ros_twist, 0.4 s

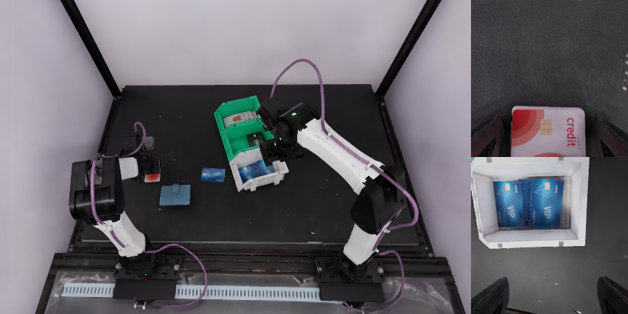R 293 -92 190, 18 5 -98, 29 -96 1, 63. L 368 353 15, 53 1 -85, 8 -100 4, 66. Camera -170 11 970, 51 3 -86, 2 -100 -2

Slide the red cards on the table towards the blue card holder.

right_twist: {linear: {x: 0.000, y: 0.000, z: 0.000}, angular: {x: 0.00, y: 0.00, z: 0.00}}
right_gripper: {position: 0.064}
left_twist: {linear: {x: 0.001, y: 0.000, z: 0.000}, angular: {x: 0.06, y: 0.00, z: 0.00}}
left_gripper: {position: 0.060}
